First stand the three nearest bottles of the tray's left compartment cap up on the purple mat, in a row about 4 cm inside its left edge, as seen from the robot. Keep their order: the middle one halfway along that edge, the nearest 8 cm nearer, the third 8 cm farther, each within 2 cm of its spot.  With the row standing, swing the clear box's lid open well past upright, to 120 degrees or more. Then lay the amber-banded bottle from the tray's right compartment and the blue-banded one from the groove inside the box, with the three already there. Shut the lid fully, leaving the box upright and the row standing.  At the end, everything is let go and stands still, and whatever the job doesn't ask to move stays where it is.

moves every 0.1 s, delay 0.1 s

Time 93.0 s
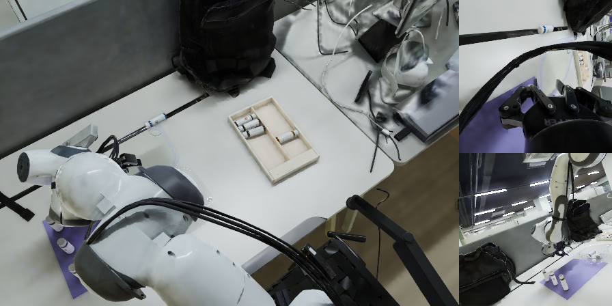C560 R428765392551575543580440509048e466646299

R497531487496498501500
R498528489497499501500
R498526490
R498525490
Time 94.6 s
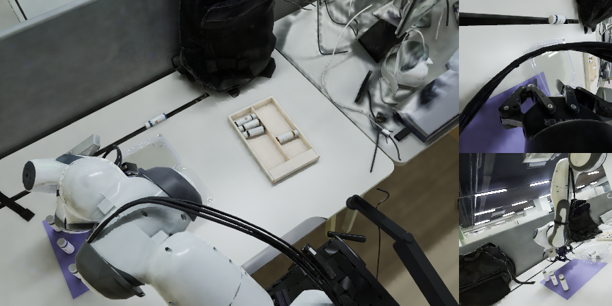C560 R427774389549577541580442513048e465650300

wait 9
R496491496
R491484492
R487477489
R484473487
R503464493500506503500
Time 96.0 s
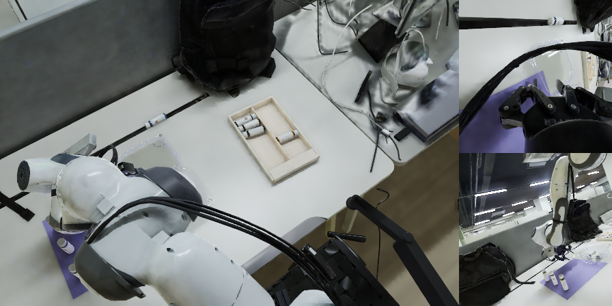C560 R424770387549577541580442513048e466648299

R523457500500514507500
R540462506500517510500
R550470509499517510500
R552479509499516510500
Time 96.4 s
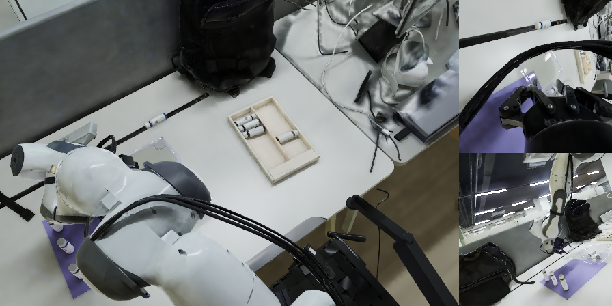C560 R429759388550579536584445503048e470641298

R538490504499512509500
R535495504500512509500
R535497504500512510500
R539496507500513510500
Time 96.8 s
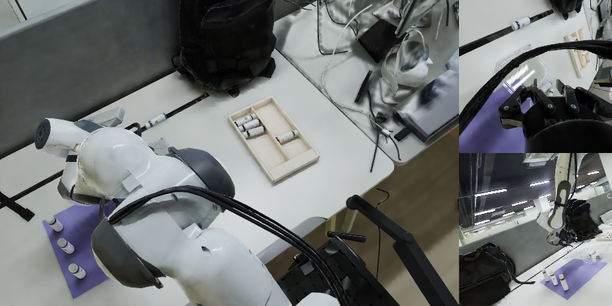C560 R442754392549582529587451491048e478633300

R532496507500511509500
R534496509501511509500
R534496509501512510500
R538497510501513511500
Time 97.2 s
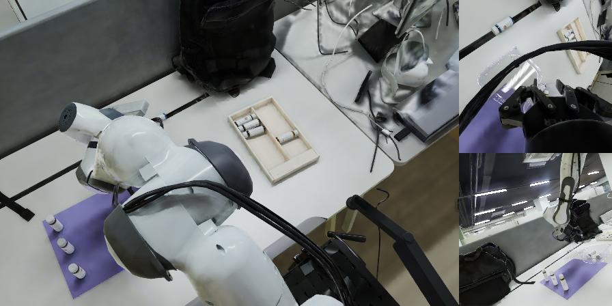C560 R454753395547585523588457481048e483630302

R531497509501511509500
R533497510501511509500
R534498511501512510500
R538498512501514511500
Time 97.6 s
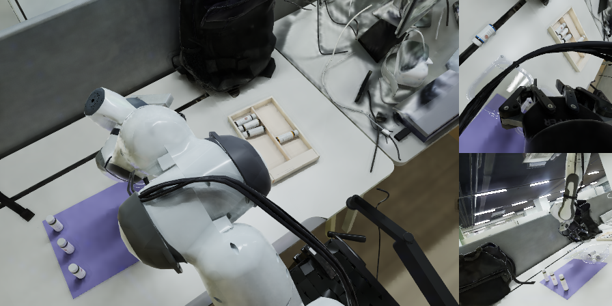C560 R465752399543588518588463470048e489627303

R531498511501511509500
R533498512501511509500
R533499512501511510500
R537500514501512510500
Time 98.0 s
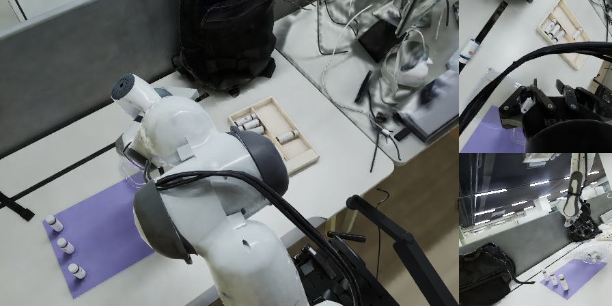C560 R476752402539591512585469458048e494625305

R531499513501509509500
R533500514501509509500
R534500515501510509500
R538500516501511510500
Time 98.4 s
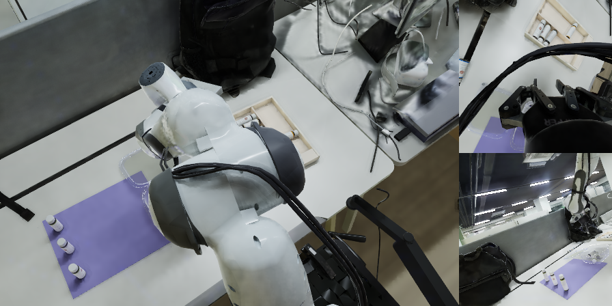C560 R487752406533594508581475447048e499625307

R531500514501509508500
R533501516502509508500
R534501517502510509500
R537502520502511510500
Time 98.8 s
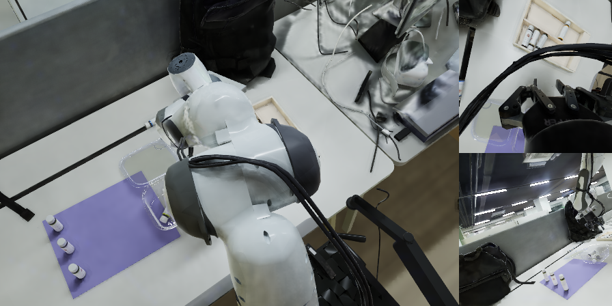C560 R498752409528596504576481437048e505624309

R531502518502508508500
R533504521502509508500
R533506523502510508500
R536508526502511509500
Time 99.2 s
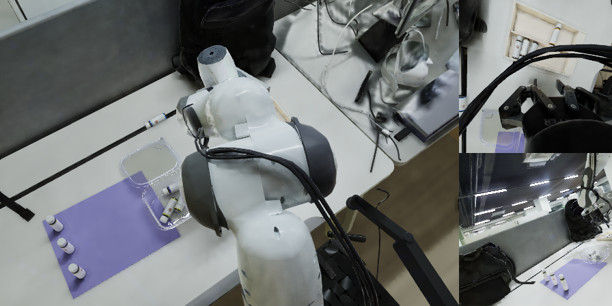C560 R510752411521598501568486428048e510625311

R530509525502508508500
R532512526502509508500
R532514527502510508500
R536515529502511509500
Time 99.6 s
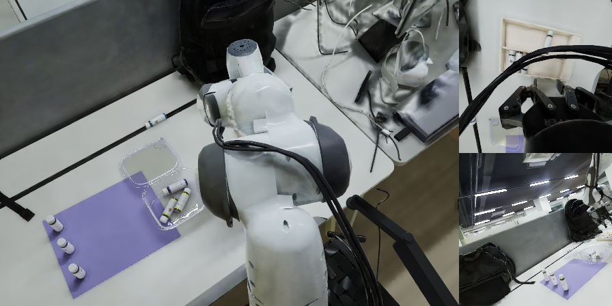C560 R521753415514599499560491420048e515626314

R529514526502508507500
R532516526502508507500
R532518526501509507500
R534520527501509508500
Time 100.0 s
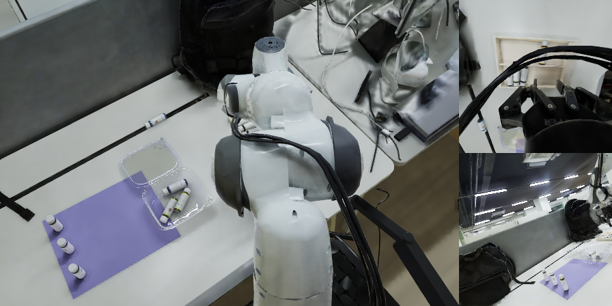C560 R531756419508600499551495414048e521629318

R529518524501507507500
R525521522501504505500
R518522520501502504500
R513522518
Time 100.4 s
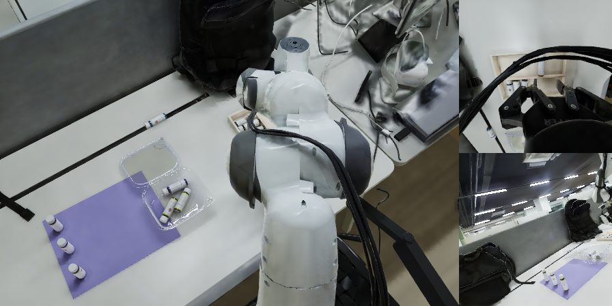C560 R541760423503600499543498410048e526634321

R510521517
R509519516
R509516515
R508514514
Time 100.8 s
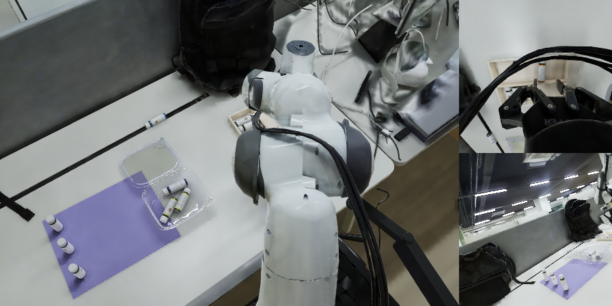C560 R544764425502600499542498409048e528638324

R508513514501499502500
R508513513
R508513513
R506511512
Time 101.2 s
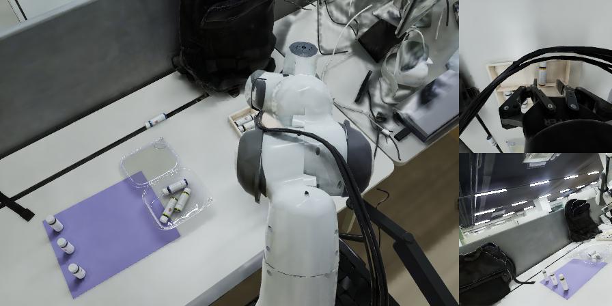C560 R546766426501600499541498409048e529640325

R504509511
R502507510
R501506509
R501506509
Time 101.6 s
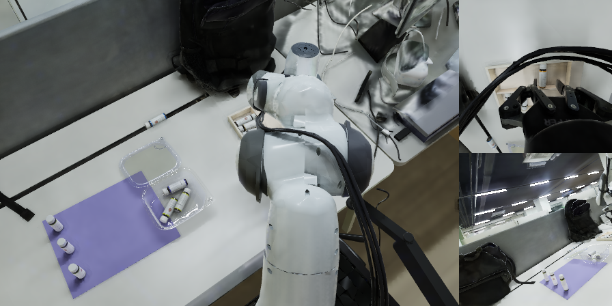C560 R547767427501600499541499409048e529642326

R502506507
R502505505
R502503503
hold
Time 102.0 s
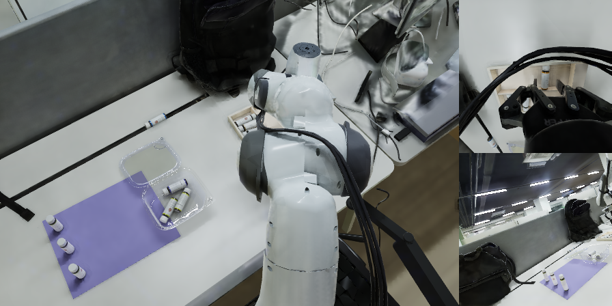C560 R547769428500600500542500409048e530643327

hold
R500498499
R500498498
R500499498
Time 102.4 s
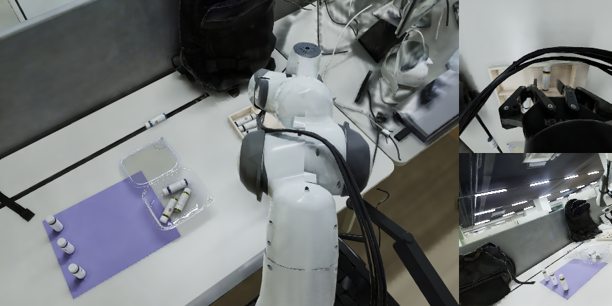C560 R547769429500600500543500410048e530644328

R500499498
R500499498
R500499498
R500499498
R500499498
R500499498
R500499498
R500499498
R499499498
R499499498
R499499498
R500499498
R500498499
R500498499
R500498499
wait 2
